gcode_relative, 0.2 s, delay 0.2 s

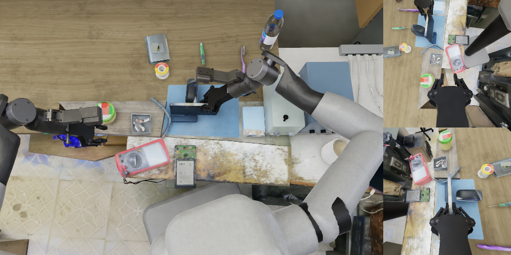R 421 -140 96, 13 63 -77, 92 -37 -14, 12. L 411 181 191, -18 -54 -82, -95 31 0, 31. Camera 94 22 1142, 25 -9 -96, -35 -93 0

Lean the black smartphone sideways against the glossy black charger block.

T1 G91 G1 X5.2 Y-0.7 Z-1.8 A0.6 B1.4 C0.1 S0.0
T2 G91 G1 X0.0 Y0.0 Z0.0 A0.0 B0.0 C0.0 S32.2
